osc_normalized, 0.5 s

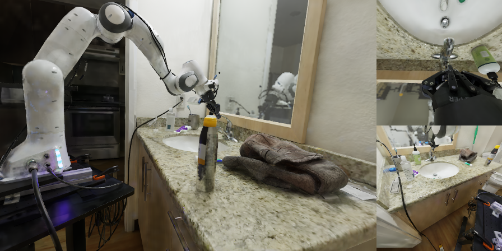R 718 -338 138, 49 -31 -81, 53 85 -1, 0. Camera -241 -822 242, 80 58 -15, 59 -80 5

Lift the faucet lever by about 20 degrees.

[0.001, -0.001, -0.002, 0.000, 0.000, 0.000, 1.00]
